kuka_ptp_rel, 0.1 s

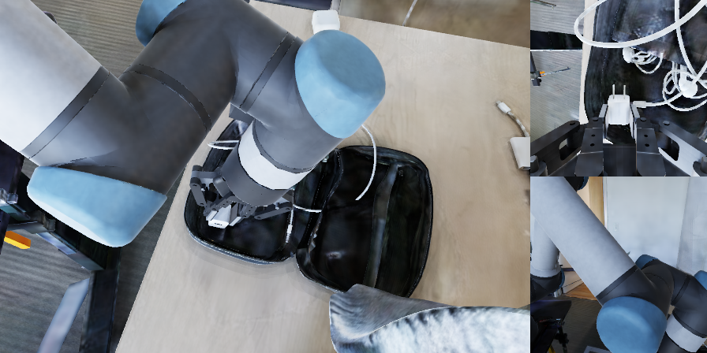R joints -211 -65 111 -115 -102 -111, 439 -163 44, -41 0 -91, 91 -14 -40, 23. Camera 483 -372 554, 2 45 -89, 100 -6 0

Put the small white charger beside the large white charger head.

PTP_REL {A1 0.20, A2 -0.39, A3 -0.91, A4 1.31, A5 0.07, A6 0.19}
GRIP(0.0)
